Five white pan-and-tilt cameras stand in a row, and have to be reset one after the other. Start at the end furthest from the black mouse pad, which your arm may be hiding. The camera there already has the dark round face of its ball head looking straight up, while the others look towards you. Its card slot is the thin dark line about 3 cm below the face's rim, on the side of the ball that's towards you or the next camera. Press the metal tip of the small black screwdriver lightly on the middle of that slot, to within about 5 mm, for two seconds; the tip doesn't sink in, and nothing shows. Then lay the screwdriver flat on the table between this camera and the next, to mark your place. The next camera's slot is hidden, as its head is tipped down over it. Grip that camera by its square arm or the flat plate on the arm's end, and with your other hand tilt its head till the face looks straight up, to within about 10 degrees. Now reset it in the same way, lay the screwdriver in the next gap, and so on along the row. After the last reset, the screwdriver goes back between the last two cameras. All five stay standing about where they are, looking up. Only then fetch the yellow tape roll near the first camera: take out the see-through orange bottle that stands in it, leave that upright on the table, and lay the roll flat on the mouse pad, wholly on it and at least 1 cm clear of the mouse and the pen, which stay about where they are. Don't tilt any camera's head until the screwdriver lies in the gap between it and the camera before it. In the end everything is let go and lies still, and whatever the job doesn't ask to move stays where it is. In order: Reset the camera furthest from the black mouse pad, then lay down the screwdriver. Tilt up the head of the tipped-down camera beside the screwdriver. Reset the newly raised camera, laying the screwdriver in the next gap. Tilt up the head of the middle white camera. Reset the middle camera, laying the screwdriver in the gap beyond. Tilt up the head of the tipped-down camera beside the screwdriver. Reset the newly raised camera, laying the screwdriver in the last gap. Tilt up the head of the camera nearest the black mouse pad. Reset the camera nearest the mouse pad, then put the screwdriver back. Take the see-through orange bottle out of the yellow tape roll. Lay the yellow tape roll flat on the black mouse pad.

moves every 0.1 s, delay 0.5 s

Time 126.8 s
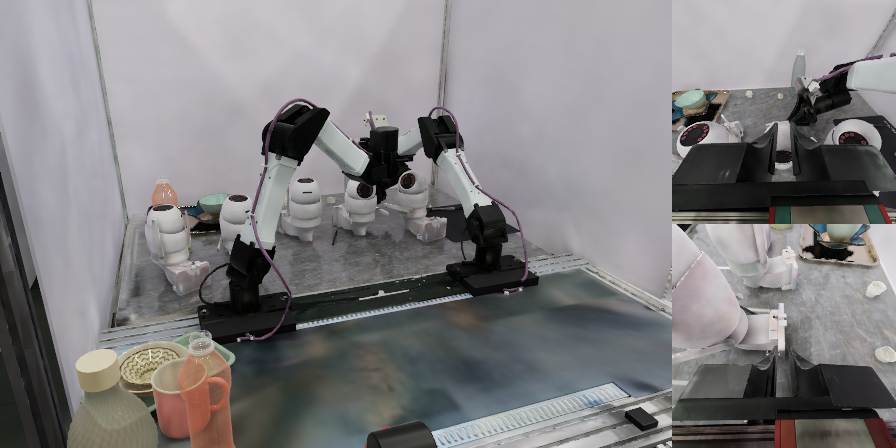C522 R514634625413532462460500592017 L519589597475499597597500525018

R500499501500500500494 L500503502
hold
hold
hold
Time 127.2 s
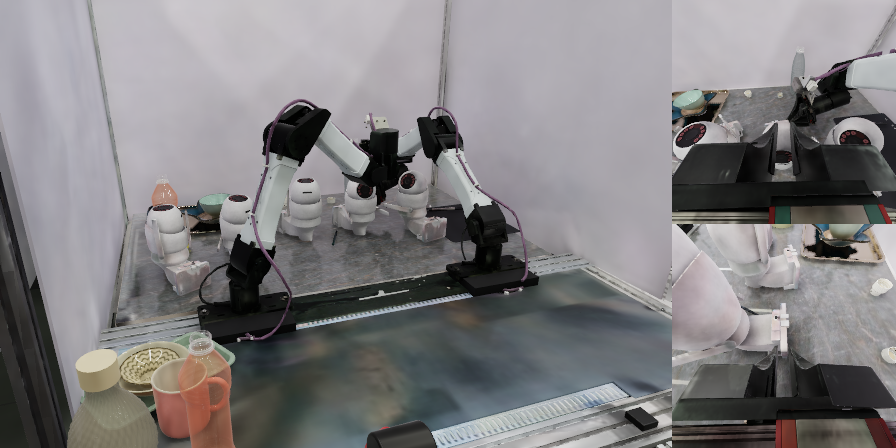C522 R514635625413532462460501592016 L519593598476500597597502524018

R500499500500500500495
R500499500500500500495
R500499500500500500495
hold
